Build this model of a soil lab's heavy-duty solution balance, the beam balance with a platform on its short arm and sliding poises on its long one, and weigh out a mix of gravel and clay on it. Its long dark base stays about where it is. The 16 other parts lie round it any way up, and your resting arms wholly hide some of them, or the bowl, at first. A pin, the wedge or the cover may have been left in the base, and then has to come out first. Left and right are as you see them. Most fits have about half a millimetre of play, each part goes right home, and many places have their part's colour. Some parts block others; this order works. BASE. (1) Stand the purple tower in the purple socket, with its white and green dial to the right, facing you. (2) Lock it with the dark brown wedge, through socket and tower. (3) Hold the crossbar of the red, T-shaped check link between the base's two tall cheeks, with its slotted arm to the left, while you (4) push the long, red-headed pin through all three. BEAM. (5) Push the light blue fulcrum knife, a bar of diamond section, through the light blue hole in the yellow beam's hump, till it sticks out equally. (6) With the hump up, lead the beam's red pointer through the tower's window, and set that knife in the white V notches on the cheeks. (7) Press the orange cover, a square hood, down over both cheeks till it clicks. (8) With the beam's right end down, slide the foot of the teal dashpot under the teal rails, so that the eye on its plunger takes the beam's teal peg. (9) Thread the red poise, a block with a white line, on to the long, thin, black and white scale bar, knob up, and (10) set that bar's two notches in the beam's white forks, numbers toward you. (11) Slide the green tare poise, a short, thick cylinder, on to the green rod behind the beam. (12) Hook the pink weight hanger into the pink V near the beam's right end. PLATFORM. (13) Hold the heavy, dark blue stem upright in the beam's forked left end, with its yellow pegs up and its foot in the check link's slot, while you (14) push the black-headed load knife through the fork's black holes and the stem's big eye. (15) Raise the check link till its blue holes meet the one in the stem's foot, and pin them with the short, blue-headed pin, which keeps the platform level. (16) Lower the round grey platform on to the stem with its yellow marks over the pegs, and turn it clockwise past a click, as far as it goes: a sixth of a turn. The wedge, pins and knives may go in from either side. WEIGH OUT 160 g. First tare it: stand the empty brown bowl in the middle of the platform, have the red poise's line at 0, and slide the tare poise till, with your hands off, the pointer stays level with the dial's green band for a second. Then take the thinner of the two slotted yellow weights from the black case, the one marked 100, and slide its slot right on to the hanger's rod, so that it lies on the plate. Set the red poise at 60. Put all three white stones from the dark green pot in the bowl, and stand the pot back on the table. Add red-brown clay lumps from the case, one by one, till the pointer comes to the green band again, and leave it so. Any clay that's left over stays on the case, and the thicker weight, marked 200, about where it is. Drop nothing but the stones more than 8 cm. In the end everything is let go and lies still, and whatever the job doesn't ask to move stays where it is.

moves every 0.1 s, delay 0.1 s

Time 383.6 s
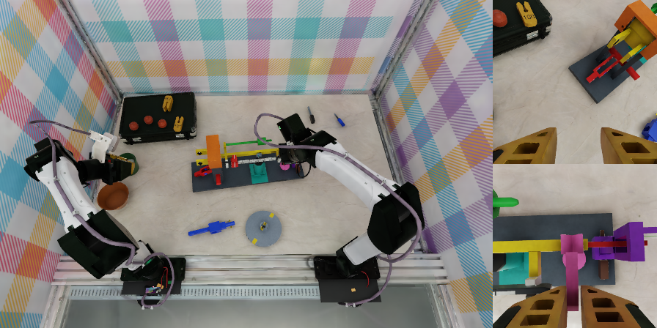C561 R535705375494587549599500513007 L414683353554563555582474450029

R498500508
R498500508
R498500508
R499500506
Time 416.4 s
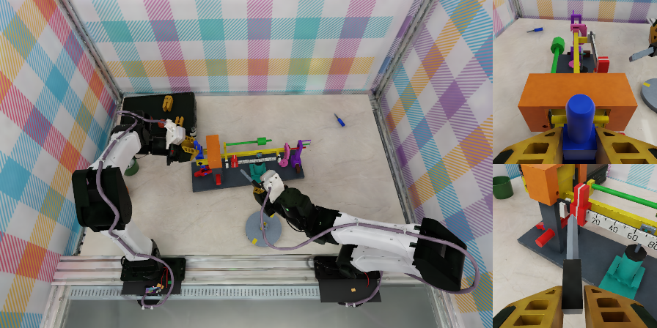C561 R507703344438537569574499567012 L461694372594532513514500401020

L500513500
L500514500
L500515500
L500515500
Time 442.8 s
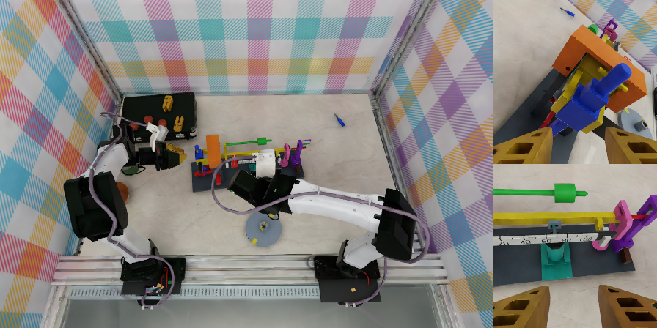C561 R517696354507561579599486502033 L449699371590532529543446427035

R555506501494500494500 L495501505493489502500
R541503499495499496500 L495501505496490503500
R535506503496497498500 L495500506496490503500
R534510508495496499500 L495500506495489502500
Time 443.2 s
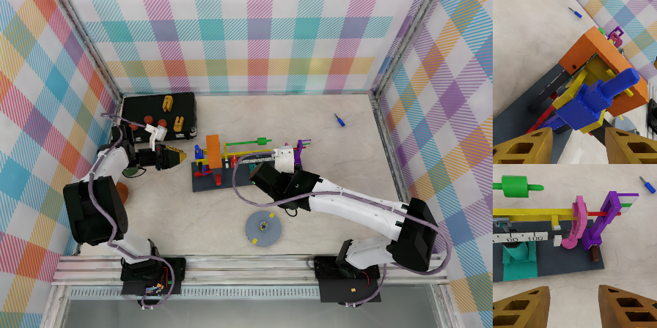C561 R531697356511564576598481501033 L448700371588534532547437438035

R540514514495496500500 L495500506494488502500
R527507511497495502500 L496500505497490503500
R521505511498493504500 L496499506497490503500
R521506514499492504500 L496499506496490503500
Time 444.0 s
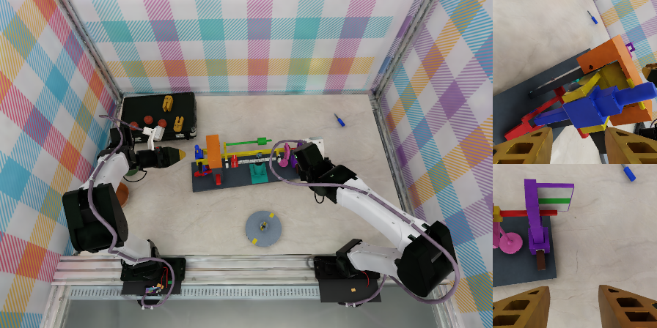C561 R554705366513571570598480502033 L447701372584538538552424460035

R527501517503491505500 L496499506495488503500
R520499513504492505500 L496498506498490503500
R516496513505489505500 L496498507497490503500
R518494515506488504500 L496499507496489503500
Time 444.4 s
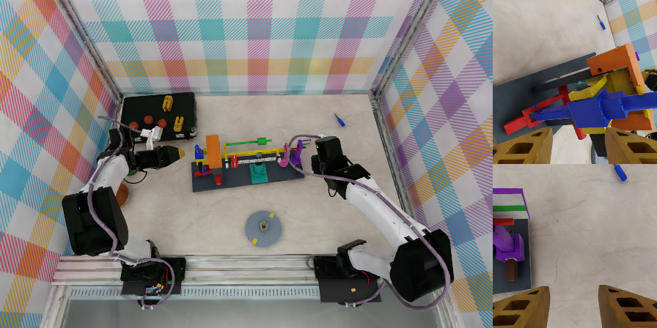C561 R565707371510572569598482505033 L446702372581542541554420475035

R525494517507489504500 L496499507495488503500
R517493513507490504500 L497498506498491503500
R514494514507489504500 L498498506498491503500
R517495515507488504500 L498499506497490503500
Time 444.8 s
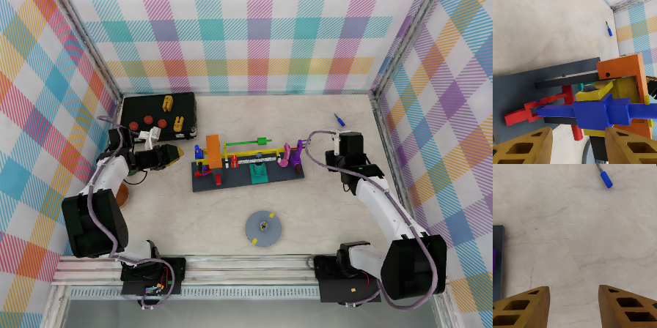C561 R576707375509571570598483505033 L445702372579545543554417487035

R525497518507489503500 L498499506495489503500
R518497515506490503500 L499498506498491503500
R514494517507489503500 L498498506497490503500
R517490520508488503500 L498498507496490503500
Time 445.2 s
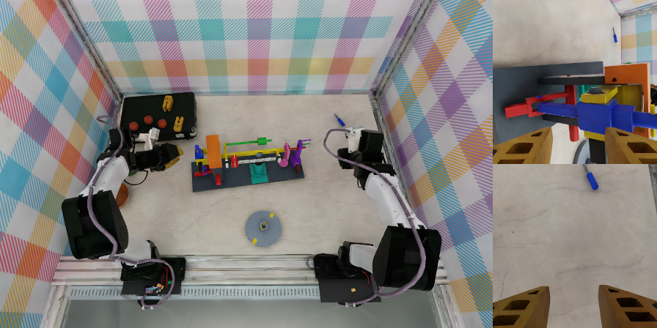C561 R586709379506571571598484508033 L444703373576548544553415501035

R525487524510489503500 L498498507495489503500
R519482522511490502500 L498497506498491503500
R513482528513489502500 L497496506497490503500
R512486533513487503500 L497496506496489503500
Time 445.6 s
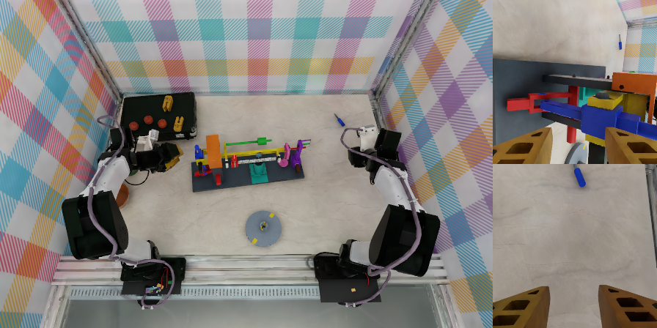C561 R596712383502571570598487511033 L444705373574551544551415514035

R518491539513487504500 L497496506494488503500
R514488531512490503500 L498495506497490503500
R504490533513489503500 L497494506496490503500
R497493537514488504500 L497493507496489503500
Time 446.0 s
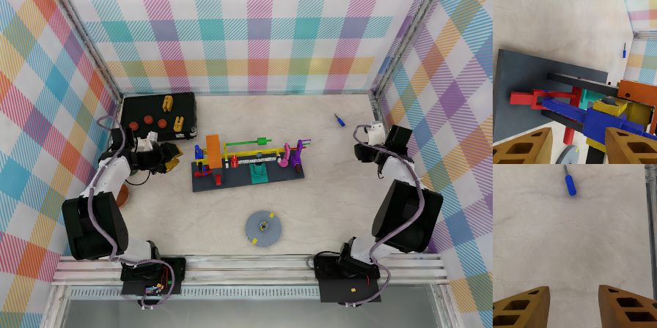C561 R604717390496569572598490516033 L443706373571555544548417527035

R497501544514488506500 L497493507494488503500
R496498535512490505500 L497491508498491503500
R495496535513490505500 L496490509498490503500
R495493539514490505500 L496491509497489503500
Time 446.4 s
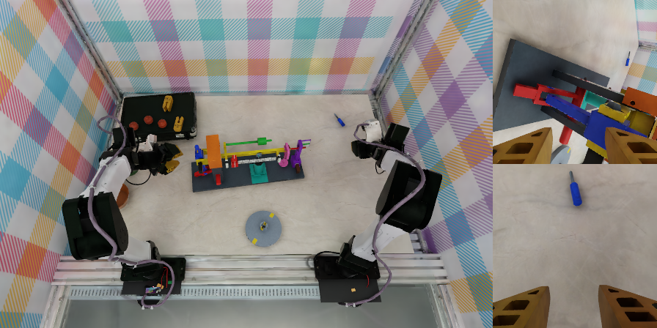C561 R604724399487566574597494522033 L443707373568559544544419540035

R496499545514490506500 L496492509495488503500
R495498534512491505500 L496491509497490503500
R493499533512491506500 L496493509496490503500
R491498536512490506500 L496495508494489503500
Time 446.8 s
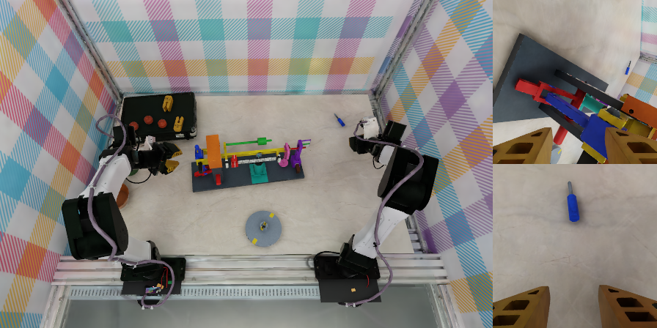C561 R604730409481562576596496527033 L443707373566562543539423551035

R492501543513490507500 L497497508492488502500
R490503539510492506500 L497501507489487502500
R486501534509493506500 L498506506485486501500
R485492525508494505500 L498511505482485501500
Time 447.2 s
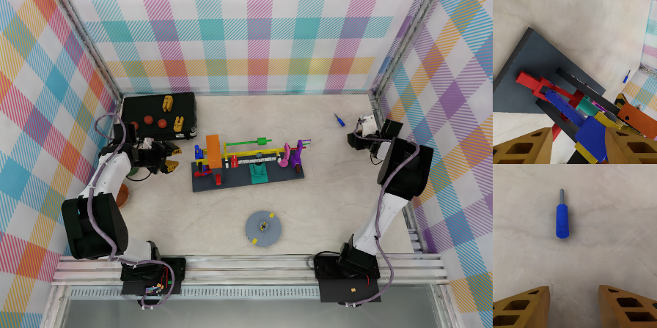C561 R606737419476558578595498531033 L442707373563566541532429563035

R485485517508495504500 L499514504480485500500
R487483510507495504500 L500514502480485500500
R489483507506496504500 L500514502480485501500
R489484507506496504500 L500514501480485501500
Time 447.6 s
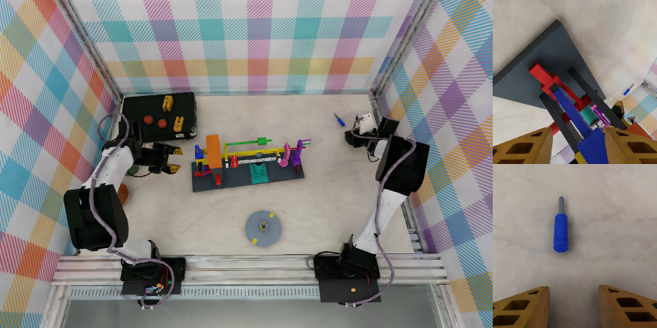C561 R605738423475556579595498532033 L443711372562571533521445581035

R489485506505496504500 L500515501479485501500
R490486506505496503500 L500516501479484501500
R493489504504497502500 L500516500479485501500
R496491503503498501500 L500516500479485501500
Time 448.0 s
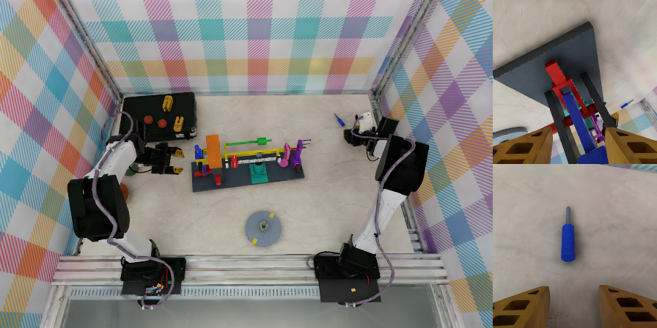C561 R603736424471553580594500534033 L444715372561575524508464593035

R499494501 L500515499478485501500
R500496501 L501516499478486501500
R501497500 L502517497477486501500
R502497500 L504516498484489502500
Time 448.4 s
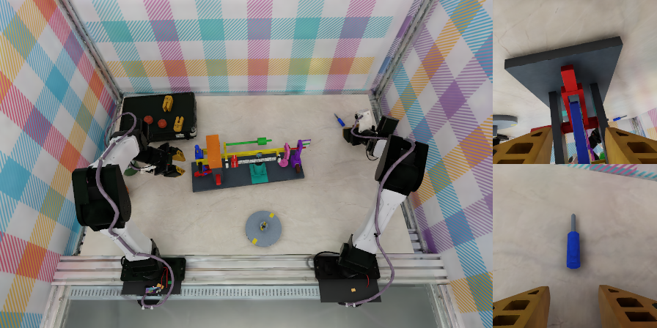C561 R602735424470552580594500535033 L444719371562577514494486599035

R501498500 L505514498490493503500
R501498500 L506512500495496503500
R501498500 L505513501497497504500
R501498500 L505515501497498504500
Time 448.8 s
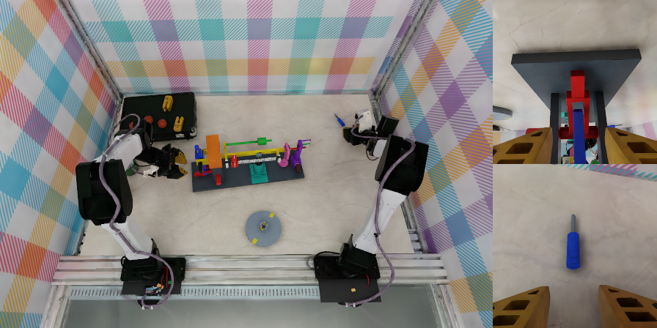C561 R602735425470552580594500535033 L446722371563577509487499599035

R501498500 L505516502499498504500
R501498500 L504515503500498504500
R501498500 L502513503501499504500
R501498500 L501511503501499504500
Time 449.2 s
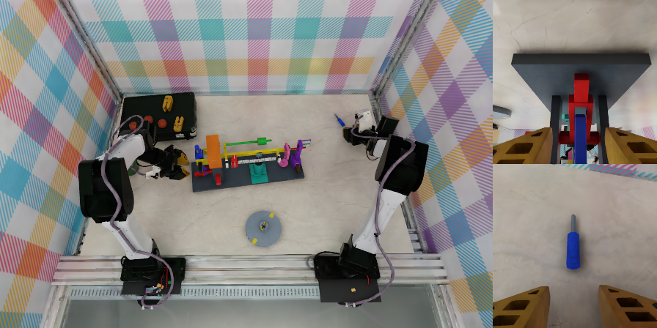C561 R602735425470552580594500535033 L447724371563577508487501599035

R501498500 L501511502501499504500
L501510502501499504500
R501498500 L501510502501500504500
L500508502501500504500
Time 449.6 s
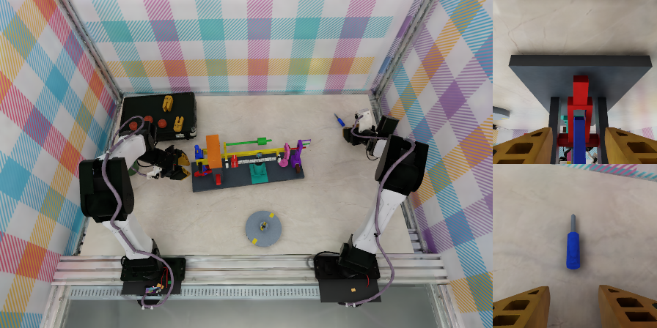C561 R602735425470552580594500535033 L448725371563578508486501599035

L498506502501499504500
L498504501501499503500
L498502500
hold
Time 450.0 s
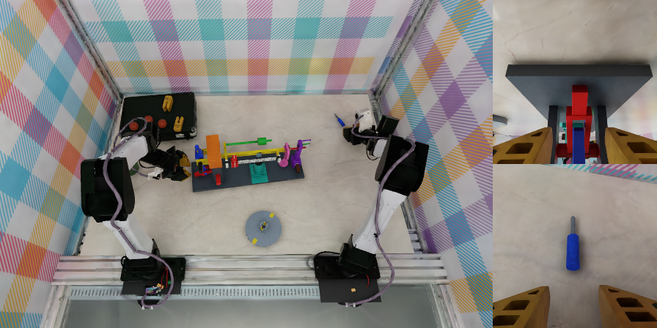C561 R602734425470551580594500535033 L448727371560580509486500599035

L500498500
L500498500
L501498500
L501498500
L500498500
L500498500
L500498500
L500498500
R498505506 L500498500
R496509512 L500498500
R496509511 L500498500
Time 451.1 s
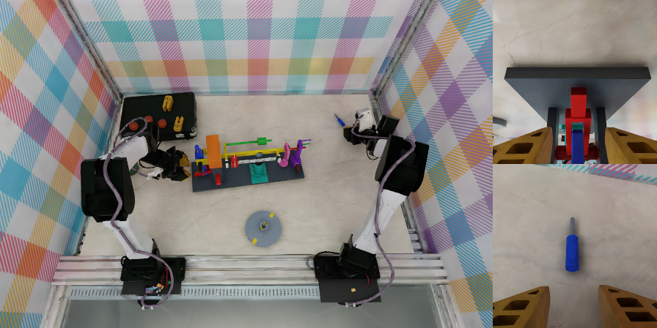C561 R602733425470551581594499535033 L447727371559580509485500599035

R493517511 L500498500
R492527508496501502500 L500498500
R493531509495501502500 L500498500
R494532508495501502500
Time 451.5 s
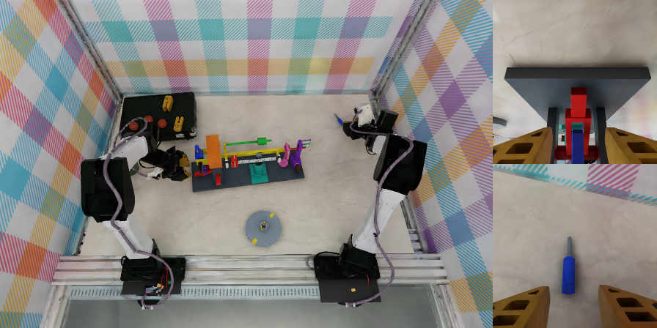C561 R600731430471549582593497535033 L447727371559580509485500599035

R495530508496501502500
R496529507496501502500
R496528507496501502500
R495528507497501502500
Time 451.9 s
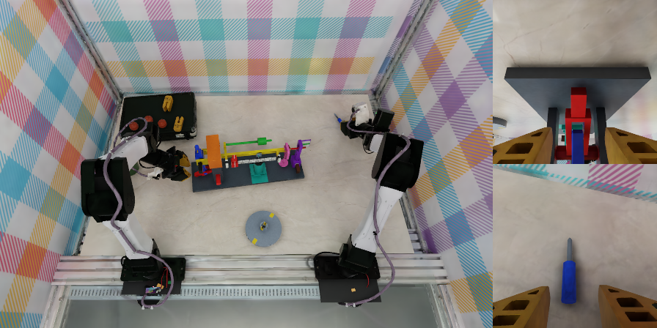C561 R600733432471549582594497535033 L447727371559580509485500599035

R495527505497500502500
R496527503497500502500
R497524502497500501500
R497523501497500501500
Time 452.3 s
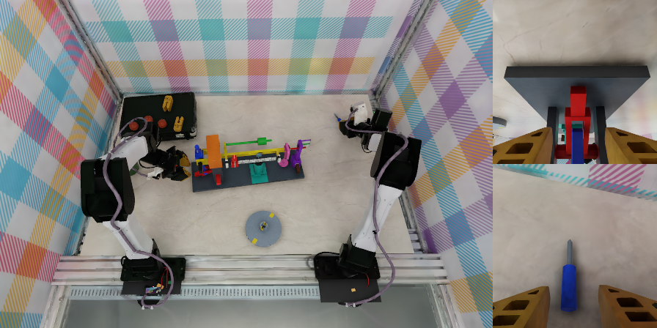C561 R599735433471550582594497535033 L447727371559580509485500599035

R497523501497500501500
R497523500497500501500
R497521499497501501500
R498513499
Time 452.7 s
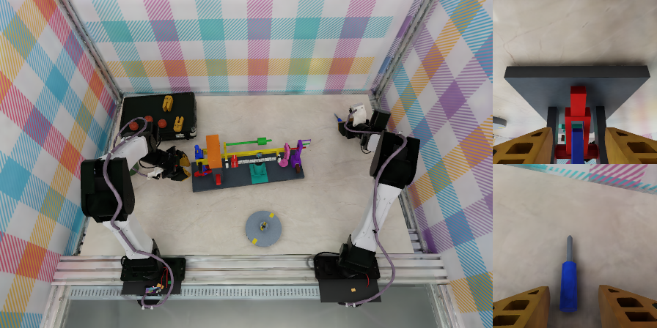C561 R599739434470551581594499535033 L447727371559580509485500599035

R499504500
hold
hold
R500502498
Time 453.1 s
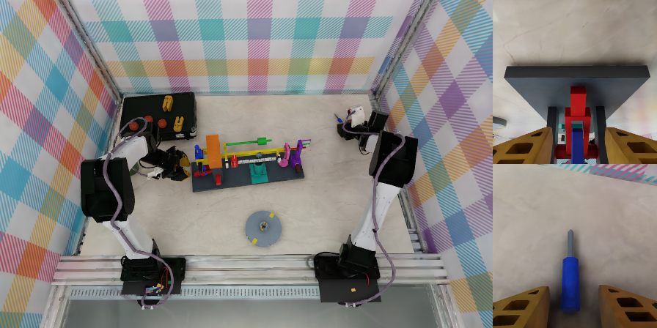C561 R599740434471551581594499535033 L447727371559580509485500599035

R500503498
R500503498
R500503498
R499503498
R499503498
R500503498
R499503498499499501466
R499503498499499501466
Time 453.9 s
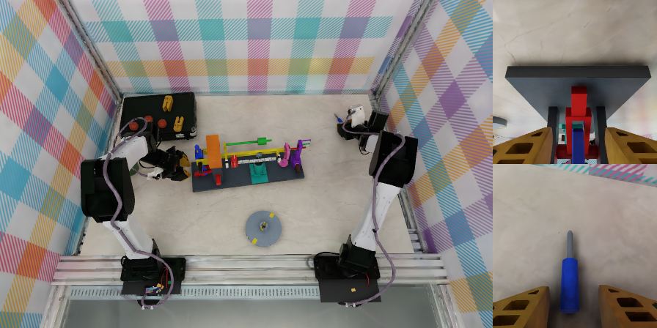C561 R599739434471551581594498534023 L447727371559580509485500599035

R499503498499499501487
R499503498499499501488
R500503498499500501488
R499503498
R499502498
R499502498
R500503498
R500502498
R499502498
R499502498
R500502498
R500502498
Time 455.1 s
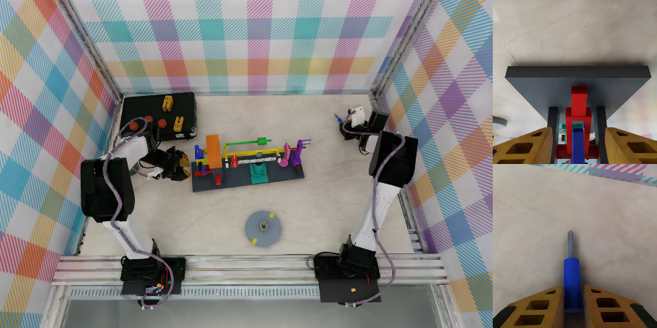C561 R599739434471551581594499534012 L448727371560580509485500599035

R499502499
R499502499
R499502499
R499502499
R499502499 L502502500
R499502499 L503504501
R500502499 L505506502
R499502499 L507509502500501499500
R500502499 L509511502
R499502499 L509514503
R499502499 L509517503
R499502499 L508520502
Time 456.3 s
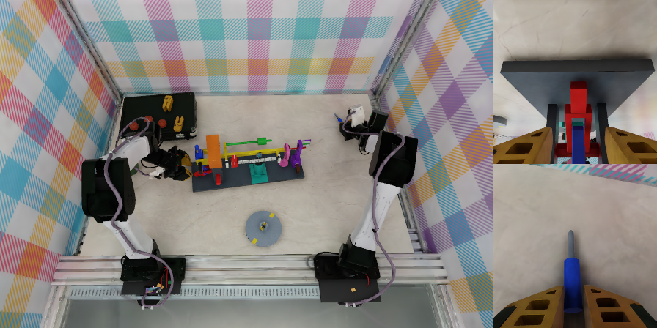C561 R598739434471551581594499534012 L450726372560579509487498599035

R500502499 L508522501
R500502499 L508523501
R500502499 L508525501
L508525500
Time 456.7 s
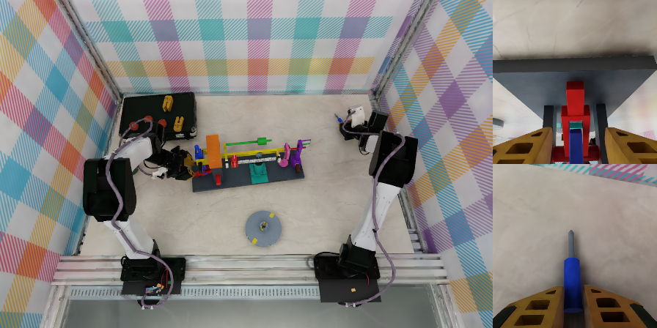C561 R598739434471551581594499534012 L451728372560579510487497599035

L506523500
L506523500
L506523500
L506523498
